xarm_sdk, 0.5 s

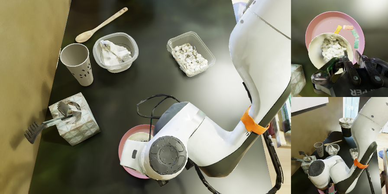R 536 399 55, 8 -13 -99, -56 81 -15, 27. Camera 537 537 817, 4 -45 -89, -100 -8 0
arm.set_servo_cartesian([535.9, 399.0, 55.5, -171.3, -0.2, -145.2])
arm.set_gripper_position(257)

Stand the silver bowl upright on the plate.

arm.set_servo_cartesian([528.0, 406.0, 121.4, -171.7, -0.4, -145.2])
arm.set_gripper_position(422)
